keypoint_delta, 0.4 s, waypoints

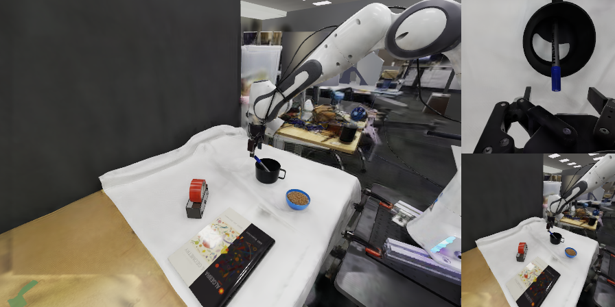R 122 456 769, 1 100 0, -52 0 -85, 88. Camera 591, -1 51 86, 100 2 0

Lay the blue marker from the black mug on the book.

R505508497500500498495499501
